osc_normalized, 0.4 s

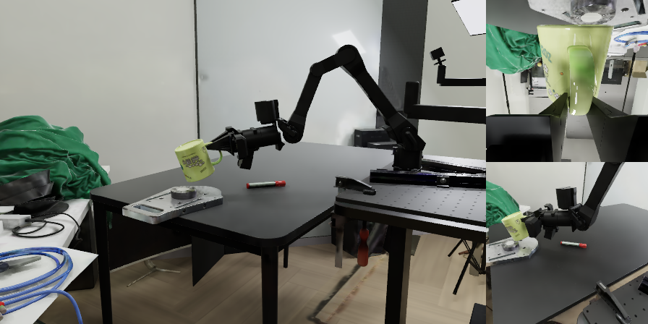R 463 311 155, 69 71 -14, -72 69 -4, 15. Camera -250 1165 335, 56 -80 -20, -82 -57 0

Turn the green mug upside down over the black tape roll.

[-0.046, 0.143, -0.034, 0.057, 0.042, 0.009, 1.00]
